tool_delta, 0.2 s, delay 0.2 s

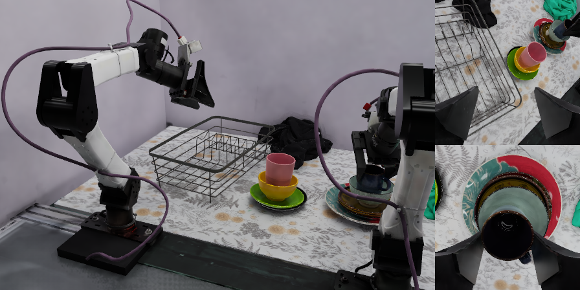R 395 461 919, -1 80 60, 100 2 -2, 64. L -38 306 1045, 83 43 36, 51 -32 -80, 82. Camera 579, 0 38 92, 100 0 0

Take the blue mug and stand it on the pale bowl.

R504506506497501502459 L500500500500500500499
